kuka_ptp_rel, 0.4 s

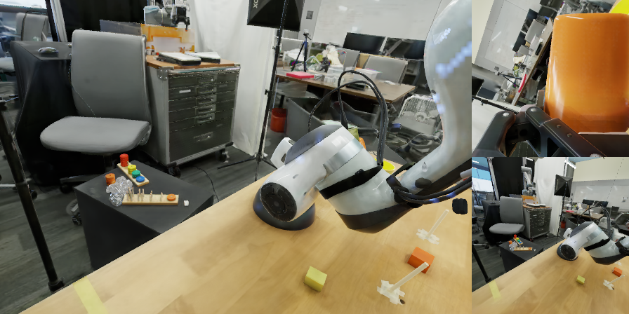R joints 17 55 -15 -93 -85 107 31, 683 -198 159, 22 -97 -8, -45 -3 -89, 77. Camera 421 425 435, 63 -63 -46, -67 -74 10

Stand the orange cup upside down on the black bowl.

PTP_REL {A1 0.59, A2 2.84, A3 1.87, A4 4.17, A5 1.51, A6 -2.01, A7 -18.03}
GRIP(37.7)
